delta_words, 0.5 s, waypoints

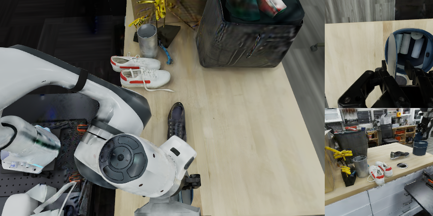R 47 621 70, 32 95 -1, -95 32 -1, 41. Camera 845, -1 89 46, 100 1 0

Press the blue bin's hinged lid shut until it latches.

R left 40 down 8 tipaway 1 tipleft 4 close 1
